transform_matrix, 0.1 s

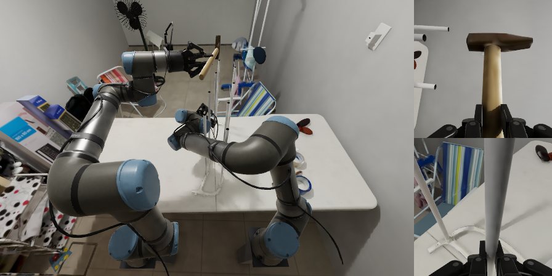R 682 -75 181, 48 -62 -62, -79 -61 0, 12. L 580 -37 647, 30 -95 -9, 11 -6 99, 24. Camera -93 -22 970, 63 0 -78, -1 -100 -1
right matrix: 0.379 -0.792 0.478 0.682 -0.490 -0.610 -0.623 -0.075 0.785 0.002 -0.619 0.181; gripper: 0.012
left matrix: 0.948 0.108 0.301 0.580 0.308 -0.059 -0.949 -0.037 -0.085 0.992 -0.090 0.647; gripper: 0.024

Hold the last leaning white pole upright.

right matrix: 0.378 -0.793 0.479 0.681 -0.491 -0.610 -0.622 -0.076 0.785 0.000 -0.620 0.179; gripper: 0.011
left matrix: 0.948 0.108 0.300 0.580 0.308 -0.059 -0.950 -0.034 -0.084 0.992 -0.089 0.574; gripper: 0.000
